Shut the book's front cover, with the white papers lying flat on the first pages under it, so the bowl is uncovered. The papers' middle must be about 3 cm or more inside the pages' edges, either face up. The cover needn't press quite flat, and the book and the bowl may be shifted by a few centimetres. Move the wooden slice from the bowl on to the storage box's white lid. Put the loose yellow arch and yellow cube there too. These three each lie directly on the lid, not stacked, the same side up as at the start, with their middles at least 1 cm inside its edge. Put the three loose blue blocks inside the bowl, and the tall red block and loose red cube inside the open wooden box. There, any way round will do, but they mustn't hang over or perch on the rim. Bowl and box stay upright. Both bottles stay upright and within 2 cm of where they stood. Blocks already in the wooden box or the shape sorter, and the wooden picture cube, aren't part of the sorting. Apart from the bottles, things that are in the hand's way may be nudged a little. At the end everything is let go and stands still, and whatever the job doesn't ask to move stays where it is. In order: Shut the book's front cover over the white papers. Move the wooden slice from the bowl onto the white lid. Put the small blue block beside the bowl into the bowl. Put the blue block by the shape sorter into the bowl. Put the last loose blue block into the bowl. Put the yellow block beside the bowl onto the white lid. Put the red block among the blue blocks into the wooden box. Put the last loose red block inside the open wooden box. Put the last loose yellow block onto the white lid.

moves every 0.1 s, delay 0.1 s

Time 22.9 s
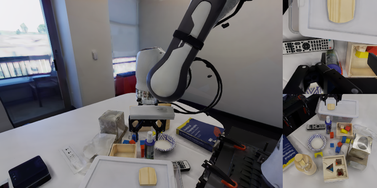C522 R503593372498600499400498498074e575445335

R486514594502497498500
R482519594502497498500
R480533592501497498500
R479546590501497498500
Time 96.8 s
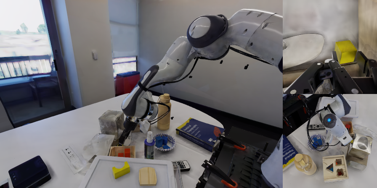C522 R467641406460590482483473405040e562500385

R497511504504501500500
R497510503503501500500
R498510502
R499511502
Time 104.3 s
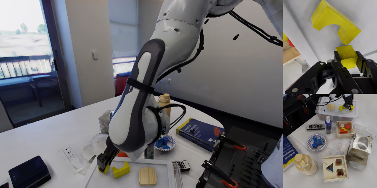C522 R463613345461592497461480410033e549469344

R500503499
R501503500
R501503500
R500502500
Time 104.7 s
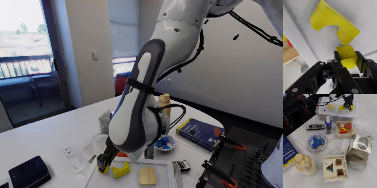C522 R463614345461592496461480410033e549469344

hold
hold
hold
hold
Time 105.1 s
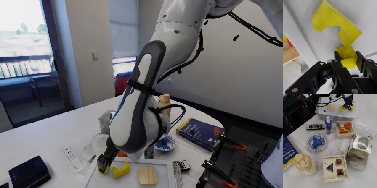C522 R463614345461592496462480409033e549469345

R500499500500501500540
R500499500500501500540
R500499500500500500540
R501500500500500500540
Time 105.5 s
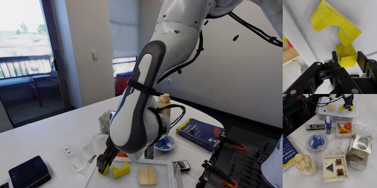C522 R463614345461592496462480410049e549469345

R504489499500500500538
R508477499500500500529
R509462499500500499520
R511449499500500499512
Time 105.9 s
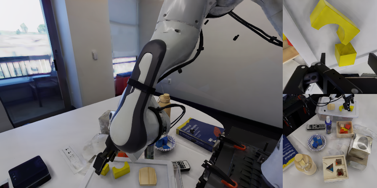C522 R462611345460592497462480410084e551467343

R511447498
R511450498
R509462498500500497500
R507472498499500497500
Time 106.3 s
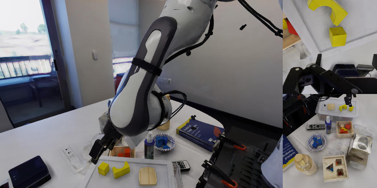C522 R461598345459591497462480410087e556459340

R507483498499500497500
R508491499499500497500
R509495499499500497500
R509497499499500497500
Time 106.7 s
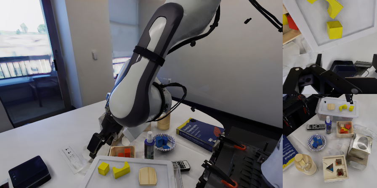C522 R461595345459591497462480410087e559456337

R509496498
R508496498
R507495498
R505495498
